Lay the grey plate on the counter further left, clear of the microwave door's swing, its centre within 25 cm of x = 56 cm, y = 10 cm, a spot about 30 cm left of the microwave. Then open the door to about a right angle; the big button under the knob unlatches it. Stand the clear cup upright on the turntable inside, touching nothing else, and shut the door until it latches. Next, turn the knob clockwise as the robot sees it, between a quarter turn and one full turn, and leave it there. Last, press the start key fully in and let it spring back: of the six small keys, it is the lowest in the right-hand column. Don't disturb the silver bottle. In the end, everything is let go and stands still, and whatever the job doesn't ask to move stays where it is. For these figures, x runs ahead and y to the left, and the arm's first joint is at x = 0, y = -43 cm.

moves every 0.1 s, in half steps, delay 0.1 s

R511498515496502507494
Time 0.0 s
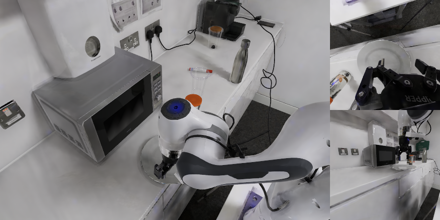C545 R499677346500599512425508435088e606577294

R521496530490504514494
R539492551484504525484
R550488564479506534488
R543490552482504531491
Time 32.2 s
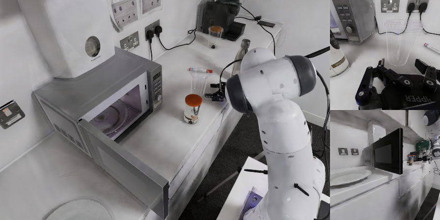C545 R548687471416526547549499587087e561591359

R441508545495504495500
R451506541493504494500e484510504
R457506539493504494500e489508503
R470504532495504497500
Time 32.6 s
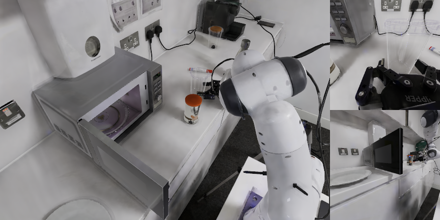C545 R540688475416527547548498588087e558594359

R481500528495504497500
R492502523495506497500
R501502521495506497500
R502502517495506497500
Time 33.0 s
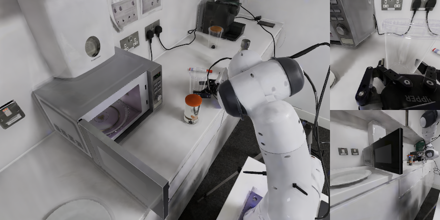C545 R535688477416528547548498588087e557594360

R502502515494504499500
R502502515494504499500
R502502515494504499500
R501500513
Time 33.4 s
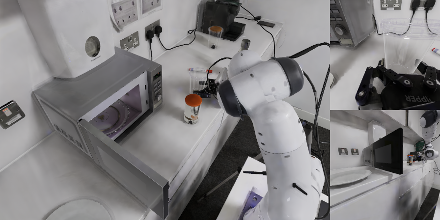C545 R535688478416528547549499587087e556594360

R501500506
R500500502499502498460
R500502500500500498460
R500500498500500500460
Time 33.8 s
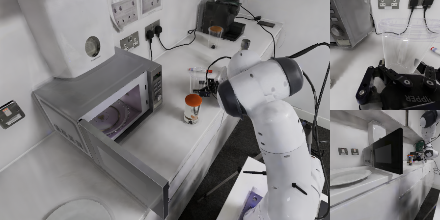C545 R536688480417529548550500587084e556595360

R501500496500500500460
R501500496500500500460
R501500496500500500460
hold
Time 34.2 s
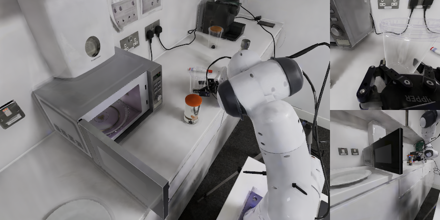C545 R536688480417529548550500586080e557594360

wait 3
R501488496
R501476496
R503462495
R501450494
R500454492
R498466491
R498478491
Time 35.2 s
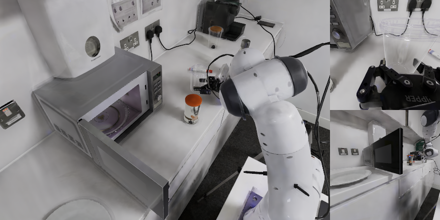C545 R536684480418529549551499586080e558593358

R499488489
R499490489
R499490489
R498490491
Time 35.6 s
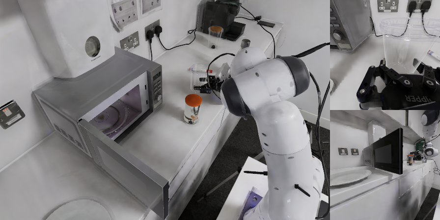C545 R536684480418529548551499586080e558592358

R498490493
R499494496
R500496498
hold
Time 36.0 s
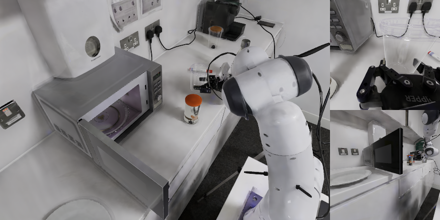C545 R536682479417529548550500586080e559591357

hold
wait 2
R514496483
R531488464500498500490
R555474435
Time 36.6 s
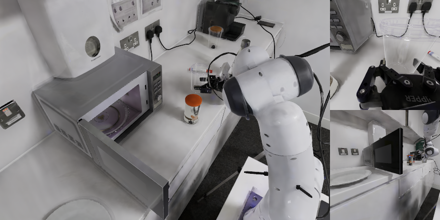C545 R537682478417530548550500587080e560590356

R570460414501496502490
R578450393505494503490
R577446381507494506490
R555454369506494508490
